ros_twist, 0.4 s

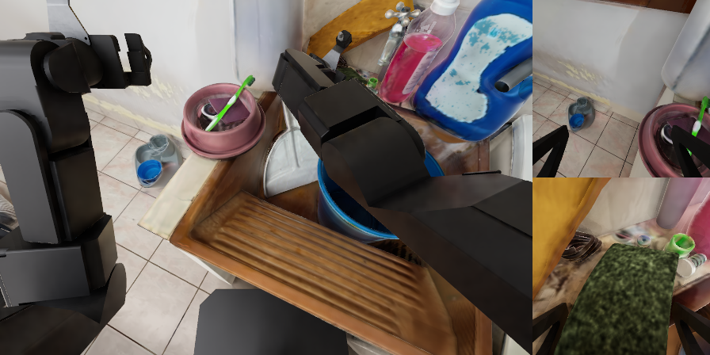R 764 -165 305, 53 -60 -60, -75 -66 0, 100. L 583 272 500, 88 0 -48, 0 -100 -1, 100. Base. Camera 216 24 742, 49 0 -87, 0 -100 0

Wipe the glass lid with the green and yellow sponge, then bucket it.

right_twist: {linear: {x: -0.004, y: 0.015, z: 0.009}, angular: {x: 0.04, y: 0.05, z: 0.01}}
right_gripper: {position: 0.100}
left_twist: {linear: {x: 0.000, y: 0.000, z: 0.000}, angular: {x: 0.00, y: 0.00, z: 0.00}}
left_gripper: {position: 0.099}
cmd_vel: {linear: {x: 0.000, y: 0.000}, angular: {z: 0.000}}
